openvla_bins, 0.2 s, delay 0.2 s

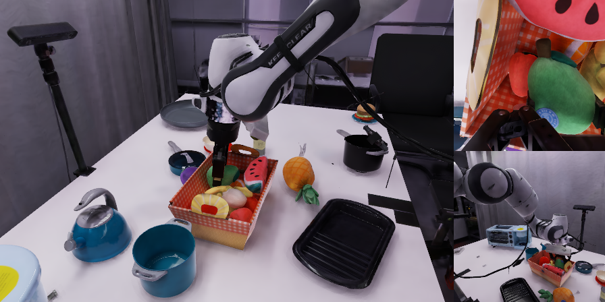R -22 66 773, -10 86 50, -6 49 -87, 57. Camera 511, 0 -87 -50

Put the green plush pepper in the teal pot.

129 106 108 128 126 132 49
